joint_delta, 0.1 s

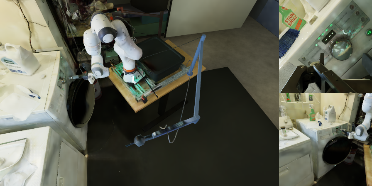R joints 25 20 -36 -160 -164 103 57, 485 -197 -53, 88 -46 -12, -39 -56 -73, 69. Camera 497 911 965, -33 -50 -80, -83 56 0

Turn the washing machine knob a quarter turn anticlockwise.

R660605365525484527594501
